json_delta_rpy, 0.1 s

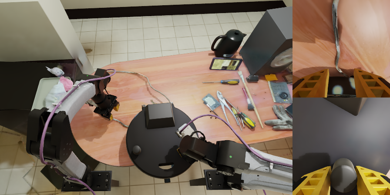R 121 -111 115, 39 27 -88, 59 -81 1, 33. L 286 205 70, -12 -23 -97, 89 -45 0, 35. Camera -26 36 830, 46 1 -89, -1 -100 -2

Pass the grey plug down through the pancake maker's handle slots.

{"right": {"grip": 0.19}, "left": {"position": {"x": 0.3, "y": 0.2, "z": -2.2}, "rotation": {"roll": 0.1, "pitch": -0.1, "yaw": -0.5}, "grip": 0.38}}
